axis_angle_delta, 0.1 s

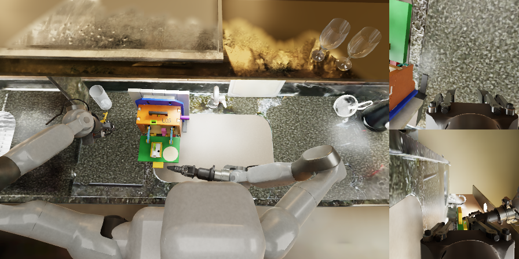R 269 89 99, 16 99 1, -1 0 100, 20. L 429 359 108, 21 -9 -97, -22 97 -13, 43. Camera 50 -5 1217, 33 -1 -94, 1 -100 1

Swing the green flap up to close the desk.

right rotation: -0.12 0.51 -0.85 0.1; gripper: 2.0
left position: 0.6 1.1 -0.6; rotation: 0.28 -0.25 -0.93 3.8
